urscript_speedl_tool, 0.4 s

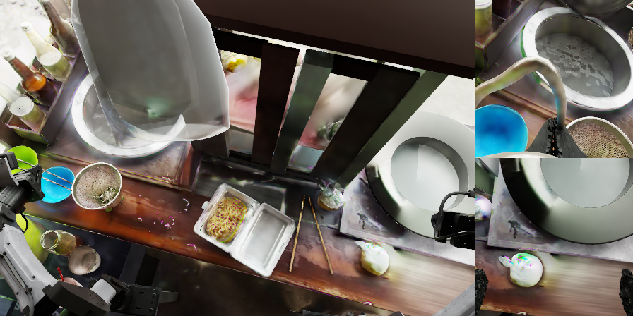R 486 757 149, 6 89 44, 99 0 -15, 94. L -509 820 296, 7 53 85, 96 -27 8, 3. Camera 1065, 0 93 37, 100 0 0

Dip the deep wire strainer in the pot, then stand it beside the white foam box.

speedl(in_tool([0.000, 0.000, 0.000, 0.00, 0.00, 0.00]), a=5) # right
rq_move(0) # right
speedl(in_tool([0.082, 0.016, -0.043, 0.02, 0.07, 0.06]), a=5) # left
rq_move(255) # left
